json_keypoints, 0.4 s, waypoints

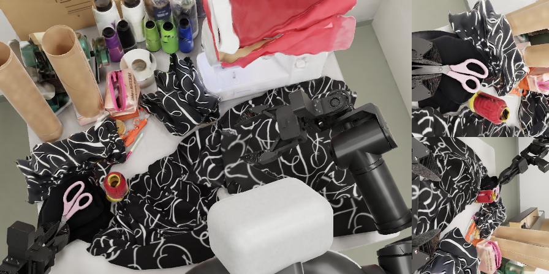R 400 -33 154, 0 88 -47, 100 1 0, 79. L 273 416 56, 65 -31 -69, -41 -91 2, 14. Camera -12 96 1305, 35 -5 -93, -13 -99 0
{"right": {"points": [400.9, -139.0, 210.7, 351.1, -33.6, 153.8, 449.7, -33.0, 154.0]}, "left": {"points": [194.2, 453.1, 138.7, 265.6, 400.7, 56.0, 279.6, 431.5, 55.4]}}

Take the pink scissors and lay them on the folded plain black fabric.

{"right": {"points": [400.5, -139.1, 210.8, 351.1, -33.7, 153.8, 449.2, -33.3, 153.9]}, "left": {"points": [193.7, 454.8, 148.3, 258.8, 390.9, 65.9, 282.5, 439.0, 64.7]}}
